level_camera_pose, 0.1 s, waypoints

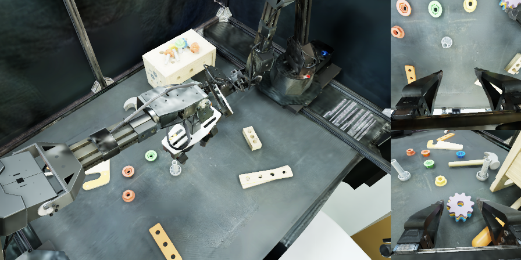R -6 731 552, -85 41 -33, -35 0 93, 61. L -7 639 352, -5 100 4, 71 1 71, 62. Camera 765, 0 84 55, 100 0 0
R499683388415541467465500593061 L498660338495600504571501571062

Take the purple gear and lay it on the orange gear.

R501669389415540467464501593063 L498660338495600504570501571063
